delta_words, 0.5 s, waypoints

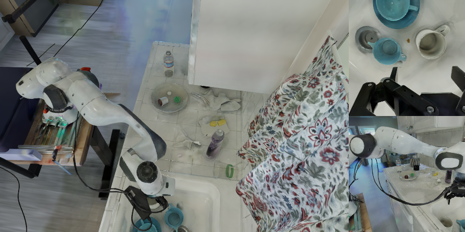R -81 1064 242, 3 100 0, -65 2 76, 88. Camera 1308, 0 84 53, 100 0 0

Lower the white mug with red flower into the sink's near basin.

R left 6 up 1 away 1 tipleft 2 close 1
